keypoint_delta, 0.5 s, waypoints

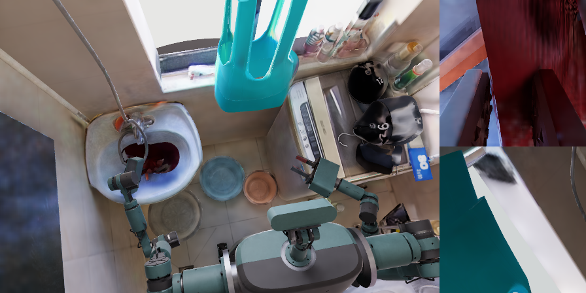R 284 1124 216, -87 8 48, -44 -56 -70, 59. L -356 1404 232, 14 94 32, 25 -34 91, 13. Camera 2127, 0 97 24, 100 0 0

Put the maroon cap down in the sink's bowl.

R500499501503505502499499496 L500502501507490526493510470
